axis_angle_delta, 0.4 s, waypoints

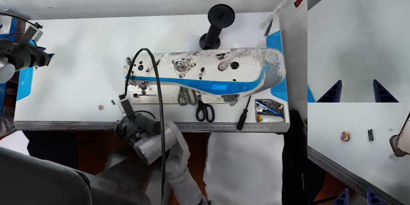R 213 45 87, 15 65 -74, 64 -64 -43, 23. L 403 417 109, 54 4 -84, -28 -93 -22, 40. Camera 208 -150 843, 13 12 -98, 26 -96 -8

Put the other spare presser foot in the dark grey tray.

right position: 2.3 4.8 -3.5; rotation: -0.90 -0.44 -0.04 16.6; gripper: 2.4
left position: 0.1 0.0 0.0; rotation: 0.24 -0.80 0.54 0.2
